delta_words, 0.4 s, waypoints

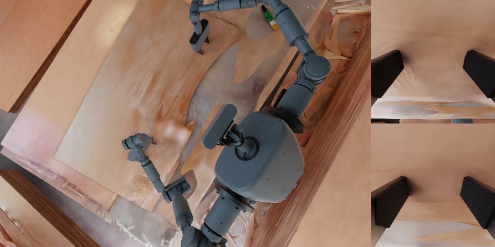R 112 1437 555, 22 97 -12, 49 -1 87, 72. L -210 1437 -67, 22 97 -13, 50 0 87, 88. Camera 1455, 0 100 6, 100 0 0

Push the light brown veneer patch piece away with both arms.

R left 21 away 12 tipleft 1 close 1 L left 20 away 12 tipaway 0
